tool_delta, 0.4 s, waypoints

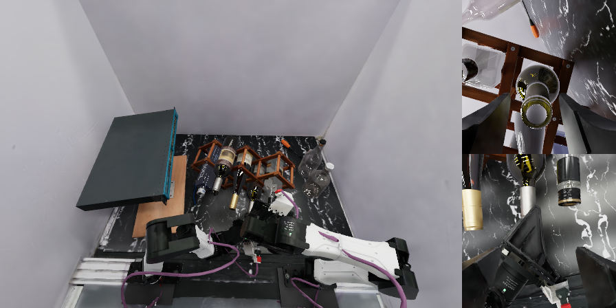R 140 677 245, 8 63 77, 94 20 -26, 85. L 115 798 300, 75 31 59, -46 88 12, 54. Camera 875, 2 78 63, 100 -3 0

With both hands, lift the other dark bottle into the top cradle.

R500500500500500500501 L491502519498504504460
